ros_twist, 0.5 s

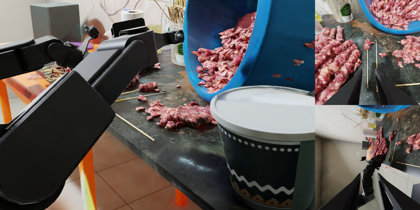R 450 -70 220, 35 92 -15, 9 -19 -98, 39. L 497 157 85, 84 -6 -54, -6 -100 1, 30. Camera 69 -748 389, 52 76 -38, 82 -57 0

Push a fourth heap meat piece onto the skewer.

finished: true
